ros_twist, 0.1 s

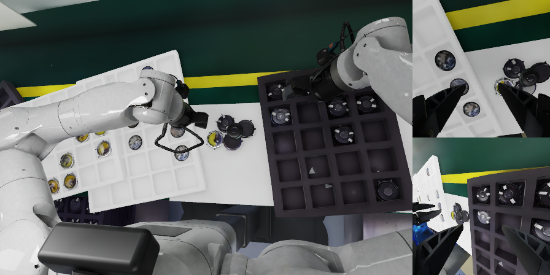R 359 -227 113, -6 54 -84, 8 -83 -55, 75. L 316 78 68, 0 1 -100, -15 -99 -1, 75. Camera 143 -197 865, 15 27 -95, 4 -96 -27

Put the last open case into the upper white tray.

right_twist: {linear: {x: 0.000, y: 0.000, z: 0.000}, angular: {x: 0.00, y: 0.00, z: 0.00}}
right_gripper: {position: 0.076}
left_twist: {linear: {x: -0.083, y: -0.118, z: -0.002}, angular: {x: 0.03, y: 0.00, z: -1.48}}
left_gripper: {position: 0.076}
